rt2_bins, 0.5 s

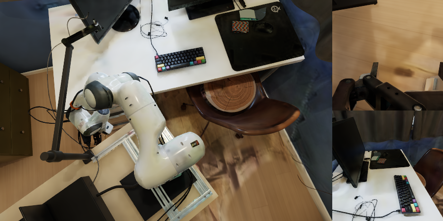R 407 335 -199, -2 58 -82, 98 -13 -12, 87. Camera 2 -11 1046, 21 -12 -97, -59 -81 -3

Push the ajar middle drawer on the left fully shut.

0 124 123 87 112 132 119 0
